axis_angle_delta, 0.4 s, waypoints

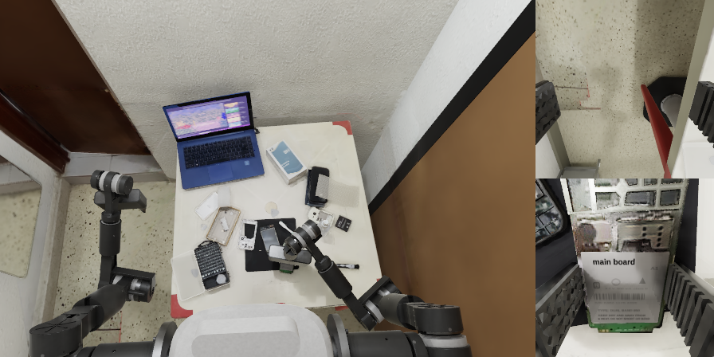R 299 -120 15, 2 0 -100, -21 -98 0, 50. L 484 440 134, 1 1 -100, 3 -100 -1, 80. Camera 60 -32 1358, 39 -2 -92, -4 -100 0

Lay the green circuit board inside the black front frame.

right position: 0.3 -0.2 1.3; rotation: -0.21 0.98 0.04 0.5; gripper: 3.9
left position: -0.1 0.0 0.0; rotation: 0.43 0.87 0.23 0.1
